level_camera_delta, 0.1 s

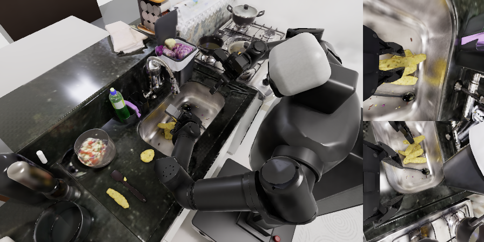R 198 759 753, -22 94 26, 76 0 65, 92. L -51 915 599, -39 83 40, 53 -15 83, 36. Camera 822, 0 81 58, 100 1 0

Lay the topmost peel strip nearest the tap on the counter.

R500500500500500500501 L481469453506498496464
